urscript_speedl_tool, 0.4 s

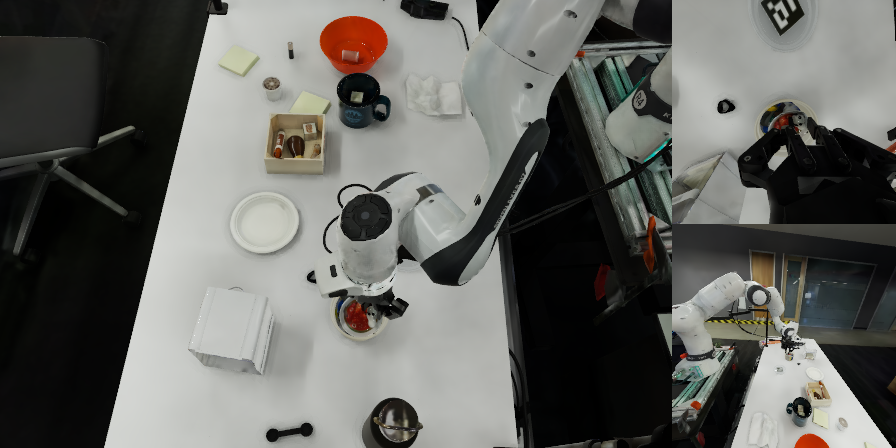R 71 933 291, 9 99 -6, 84 -11 -54, 30. Camera 1012, 0 89 45, 100 0 0

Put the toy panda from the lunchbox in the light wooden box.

speedl(in_tool([-0.002, -0.001, 0.023, 0.00, 0.00, 0.00]), a=5)
rq_move(169)
